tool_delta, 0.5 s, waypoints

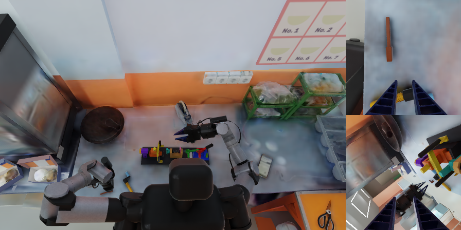R 27 1084 518, -93 37 4, 29 80 -53, 29. L -363 1249 275, -6 100 -1, -23 0 97, 25. Camera 1320, 1 85 53, 100 -1 0

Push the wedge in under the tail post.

R500500500500500500501 L528474512500503498499
